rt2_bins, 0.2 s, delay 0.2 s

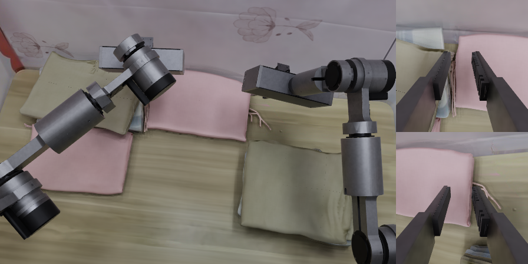R 580 -125 130, 41 28 -87, -2 -95 -31, 22. L 628 128 145, 48 2 -88, 1 -100 -1, 22. Camera 67 -9 964, 44 2 -90, 5 -100 0

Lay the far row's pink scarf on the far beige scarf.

0 127 128 128 128 128 128 195 128 128 128 128 128 128 194
